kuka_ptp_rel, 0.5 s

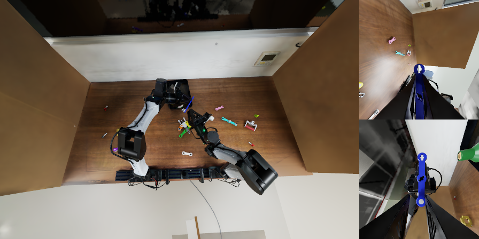R joints 36 81 19 73 7 102, 323 -38 267, 86 48 19, 6 27 -96, 29. L joints -17 109 87 -16 66 -50, 403 -39 264, 2 -97 -25, -5 -25 97, 13. Camera 28 26 910, 37 0 -93, -4 -100 -1

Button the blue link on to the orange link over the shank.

R: PTP_REL {A1 -0.31, A2 1.85, A3 2.62, A4 -0.90, A5 -0.20, A6 -0.07}
R: GRIP(29.6)
L: PTP_REL {A1 0.06, A2 -0.03, A3 -0.02, A4 0.04, A5 0.08, A6 0.23}
L: GRIP(0.0)
